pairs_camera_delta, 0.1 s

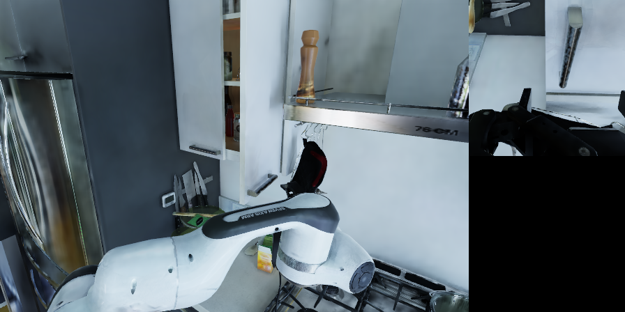R 144 130 821, -28 -28 92, 0 -96 -29, 90. Camera 912, 0 -95 -32

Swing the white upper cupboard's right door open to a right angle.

position x=-12 y=-2 z=-4 rotation rx=+0.9 ry=-0.8 rz=+0.1 grip=-1
